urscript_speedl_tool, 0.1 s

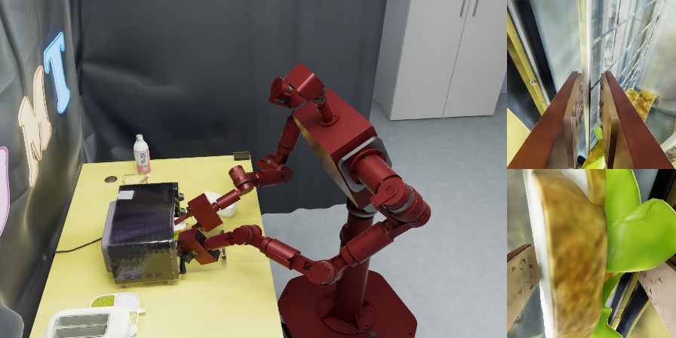R -270 1255 1448, -86 41 -31, 38 91 13, 58. L -273 1262 1319, -82 51 26, -54 -84 -5, 9. Base. Camera 1346, 0 56 83, 100 0 0

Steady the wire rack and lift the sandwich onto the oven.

speedl(in_tool([0.006, -0.033, -0.001, 0.21, 0.02, 0.00]), a=5) # right
rq_move(95) # right
speedl(in_tool([0.005, 0.001, 0.001, 0.00, 0.00, 0.00]), a=5) # left
rq_move(248) # left
set_base([0.000, 0.000, 0.00])
